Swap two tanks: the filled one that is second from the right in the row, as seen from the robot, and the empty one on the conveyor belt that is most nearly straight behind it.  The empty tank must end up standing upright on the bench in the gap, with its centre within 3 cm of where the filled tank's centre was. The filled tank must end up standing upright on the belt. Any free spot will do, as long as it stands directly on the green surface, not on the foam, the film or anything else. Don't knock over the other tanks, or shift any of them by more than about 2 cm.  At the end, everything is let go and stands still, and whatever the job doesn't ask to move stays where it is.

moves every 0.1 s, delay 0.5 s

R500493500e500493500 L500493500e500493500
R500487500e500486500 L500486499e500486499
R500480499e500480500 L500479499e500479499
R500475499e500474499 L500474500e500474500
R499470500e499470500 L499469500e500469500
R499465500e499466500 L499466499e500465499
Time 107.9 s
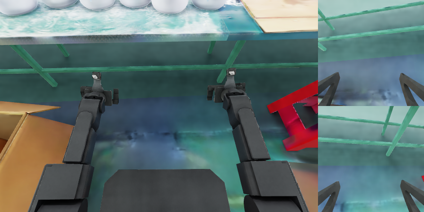C560 R570624349506554584599488500099e579601231 L437627346490554584599516502099e431601229

R499461500e499462500 L500462500e500462499
R499459501e499458499 L500457501e501458499
R500460501e499454499 L500457501e501454499
R501460501e499450499 L499456501e501450499
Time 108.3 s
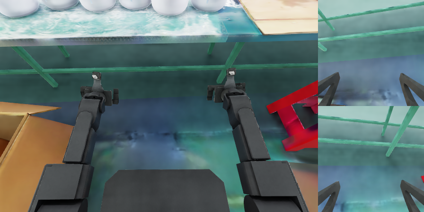C560 R570624349506554584599488500099e579602231 L437627346490554584599516502099e431601229

R502459501e498446499 L499456501e501446499
R501458501e497443499 L499456501e503443499
R501457502e496439499 L500456502e505439499
R501457502e495435499 L500456502e506436499
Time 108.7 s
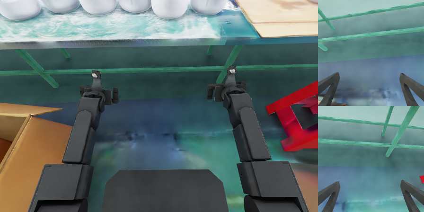C560 R570621349506555584599489500099e579602231 L437625346489555583599516502099e431601229

R501464503e494438499 L500462502e507439499
R501471503e493442498 L500468503e508442499
R501470502e492438498 L500468502e509438499
R501473501e492441497 L500471501e509441498
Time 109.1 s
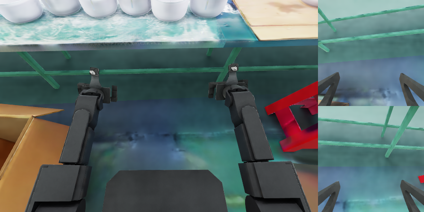C560 R570618348506555583599488500099e580601231 L437621345489555583599516502099e430601230

R501469501e492437497 L500467502e509437498
R501472501e492440497 L500470501e509440498
R501468502e492436497 L500466502e509436498
R501471501e492439497 L500469502e509439498
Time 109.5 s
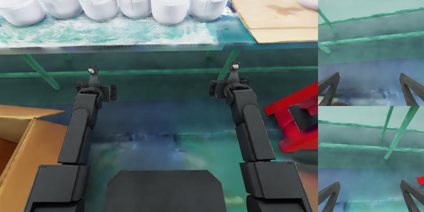C560 R570616348506554584599488500099e580601232 L437619346489554583599516502099e429600230

R501474502e492442497 L500471502e509442498
R501470502e492438497 L499468502e509438498
R501473501e492441497 L499471501e509441498
R501469501e492437497 L499467501e509437498
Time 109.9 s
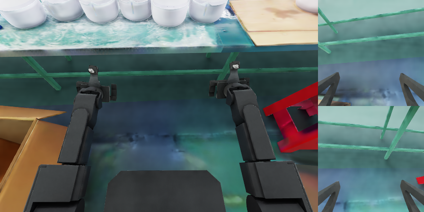C560 R570616348506554584599488500099e580601232 L437619346489554583599516502099e429600230

R501473501e492440497 L499471501e509440498
R501468501e492436497 L499466502e509436498
R501472501e492439497 L499469501e509439498
R501474502e492442497 L499472502e509442498
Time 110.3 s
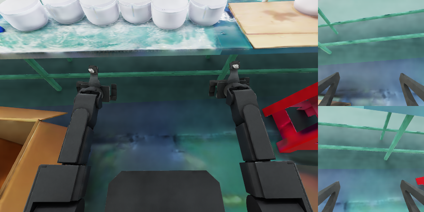C560 R570616348506554584599488500099e580601232 L437619346489554583599516502099e429600230

R501471501e492438497 L499468502e509438498
R502474501e492441497 L499471501e509441498
R501470501e492437497 L499467501e509437498
R502473501e492440497 L499470501e509440498
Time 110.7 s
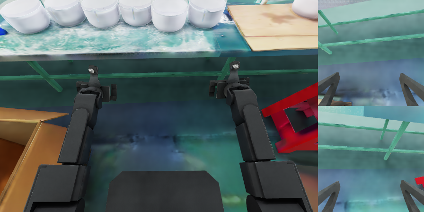C560 R570616348506554584599488500099e580601232 L437619346489555583599516502099e429600230

R501469501e492436497 L499466502e509436498
R502472501e492439497 L499469501e509439498
R501475502e492442497 L499472502e509442498
R502471501e492438497 L499468502e509438498
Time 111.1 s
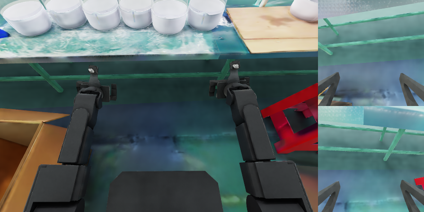C560 R570616348506554584599488500099e580601232 L437619346489554583599516502099e429600230

R501474501e492441497 L499471501e509441498
R501470501e492437497 L499467501e509437498
R501473501e492440497 L499471501e509440498
R501469501e492436497 L499466501e509436498
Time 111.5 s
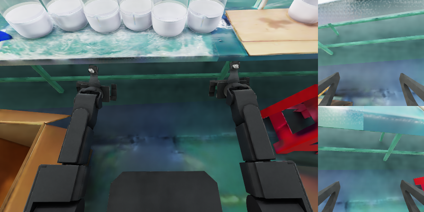C560 R570616349506554584599488500099e580601232 L437619346489554583599516502099e429600230

R501472501e492439497 L499469501e509439498
R501475502e492442497 L499472502e509442498
R501471501e492438497 L499468502e509438498
R502474501e492441497 L499472501e509441498
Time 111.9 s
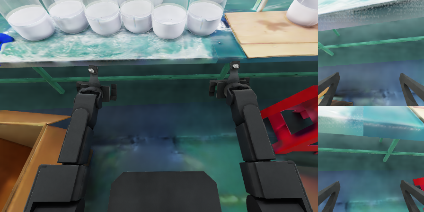C560 R570616348506554584599488500099e580601232 L437619346489554583599516502099e429600230

R501470501e492437497 L499467501e509437498
R502473501e492440497 L499471501e509440498
R501469501e492436497 L499467502e509436498
R502472501e492439497 L499470501e509439498
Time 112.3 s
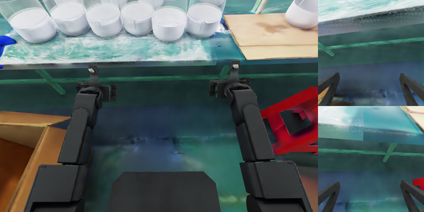C560 R570616349506554584599488500099e580601232 L437619346489554584599516502099e429600230

R501475502e492442497 L499472502e509442498
R502471501e492438497 L499469501e509438498
R502474501e492441497 L499472501e509441498
R501477501e492444497 L499474501e509444498
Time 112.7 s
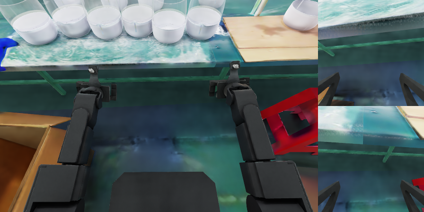C560 R570616348506554584599488500099e580601232 L437619346489554583599516502099e429600230

R502480501e492447497 L499478501e509447498
R502483500e492450497 L499479501e509450498
R501485500e492453497 L499482500e508453498
R502485499e493456497 L499485499e507456498
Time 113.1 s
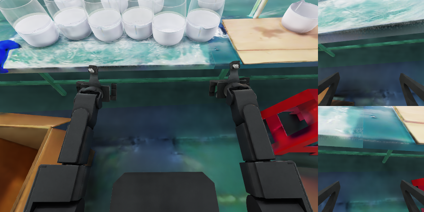C560 R570616348506554584599488500099e580601232 L437619346489554584599516502099e429600230

R502485499e494459497 L500485499e507459498
R501484500e495461498 L500485499e507462498
R500484500e495464498 L501485499e507465499
R500484500e495467498 L500484500e506467499
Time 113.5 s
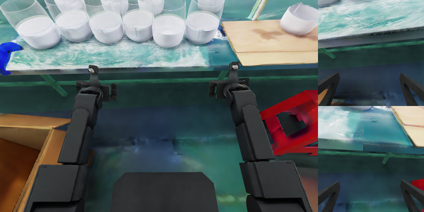C560 R570617349506553584599488500099e580601232 L437619346490553584599516502099e429600230

R499483500e495470499 L499483500e504470499
R498483500e495473499 L498483499e503473499
R498484500e496476499 L500483500e503476499
R500483500e498478499 L500484499e502478499
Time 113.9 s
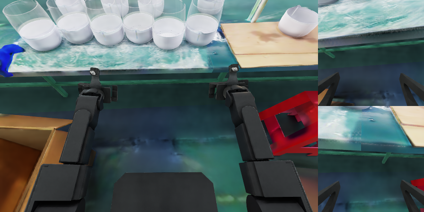C560 R571621349506554584599488500099e580601232 L438622346490553584599516502099e430601230

R500484500e499481500 L500485499e501481499
R500485500e500484500 L500486500e500484499
R500488500e500487500 L500489500e500487499
R499491500e500490500 L500492500e500490499
